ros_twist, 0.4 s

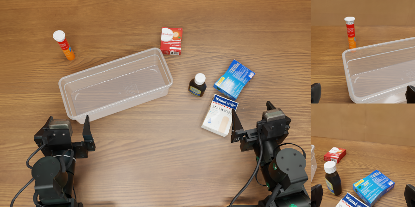R 258 -206 187, 97 16 -18, 17 -99 3, 89. L 251 255 161, 96 1 -28, 1 -100 -1, 89. Camera 28 37 923, 33 -1 -94, -3 -100 0

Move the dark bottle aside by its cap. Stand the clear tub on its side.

right_twist: {linear: {x: 0.077, y: 0.094, z: -0.039}, angular: {x: -0.10, y: 0.71, z: 0.10}}
right_gripper: {position: 0.077}
left_twist: {linear: {x: 0.043, y: 0.018, z: -0.015}, angular: {x: -0.12, y: 0.70, z: 0.11}}
left_gripper: {position: 0.078}
